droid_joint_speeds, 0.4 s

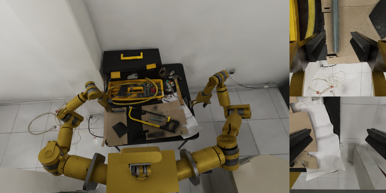R joints -48 41 86 -98 58 136 27, 420 -458 111, -4 2 -100, 3 -100 -2, 91. L joints 18 69 -34 -81 -72 104 25, 463 235 86, -2 -20 -98, -100 3 1, 47. Camera -102 -21 1358, 46 -1 -89, -6 -100 -1

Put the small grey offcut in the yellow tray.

[0.00, 0.00, 0.00, 0.00, 0.00, 0.00, 0.00, 0.00, -0.16, -0.37, -0.24, -0.19, -0.27, 0.32, 0.10, 0.22]
